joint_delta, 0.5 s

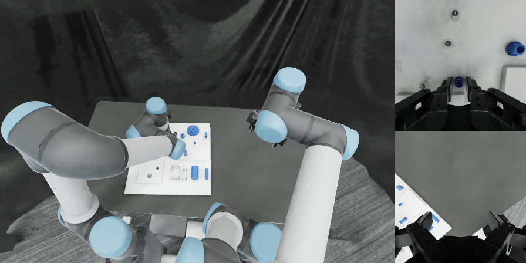R joints -204 -117 116 -90 -89 17, 332 -250 311, 1 1 -100, -66 -75 -1, 85. L joints -209 -76 128 -141 -90 -30, 454 149 33, 0 0 -100, 2 -100 0, 21. Camera -114 -31 1032, 54 2 -84, 4 -100 0

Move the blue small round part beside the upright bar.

L500500501500500500479
